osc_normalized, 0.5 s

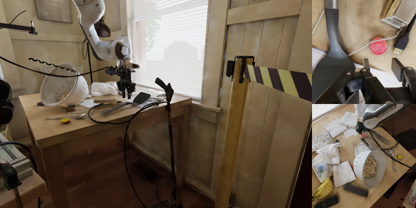R 675 21 40, 0 0 -100, -3 100 0, 42. Camera -25 -707 283, 78 56 -28, 58 -81 0

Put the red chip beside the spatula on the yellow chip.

[-0.003, -0.001, 0.000, 0.000, 0.000, 0.000, 0.06]
